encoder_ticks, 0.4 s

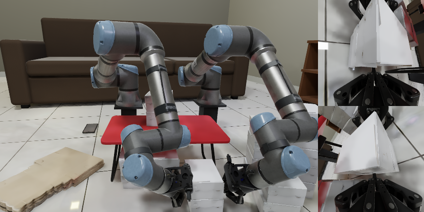R joints -75 -153 -81 -62 133 -70, 581 -41 54, -48 57 -67, 79 -5 -62, 0. L joints -85 -153 -70 -87 74 97, 591 97 58, -59 -34 -73, -79 4 61, 1. Camera 1203 -216 569, -95 12 -28, 12 99 1
1199,311,1128,1339,3557,1252,0,1086,307,1246,1061,2890,3147,1

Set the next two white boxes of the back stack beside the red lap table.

1202,314,1117,1352,3562,1254,0,1086,312,1233,1068,2887,3149,0
